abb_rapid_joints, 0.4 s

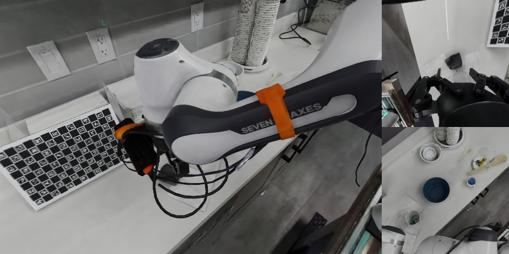R joints 52 34 -13 -89 8 122 132, 529 462 89, 1 1 -100, 100 -7 0, 87. Camera 268 600 567, 52 -42 -74, -63 -78 0
MoveAbsJ [51.9,33.8,-13.2,-89.0,8.0,122.4,131.8], vmax, fine, tool0;
g_MoveTo 87.0;

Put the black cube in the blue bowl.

MoveAbsJ [52.0,36.9,-13.4,-84.3,7.8,119.9,133.4], vmax, fine, tool0;
g_MoveTo 87.8;
